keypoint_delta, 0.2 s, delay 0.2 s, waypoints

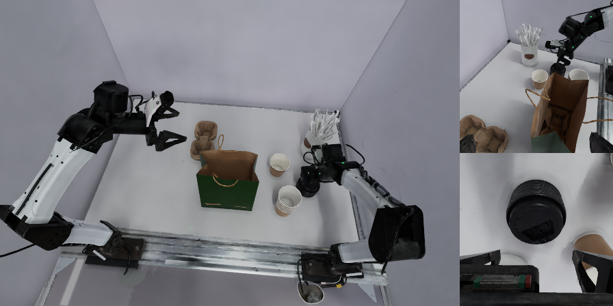R 364 877 464, -4 91 42, -99 0 -11, 92. L -133 548 443, 87 40 28, 31 -1 -95, 92. Camera 986, 2 84 54, 100 -3 0

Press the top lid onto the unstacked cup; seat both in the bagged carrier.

R501517504504506486495504485 L500501500501499495498499504
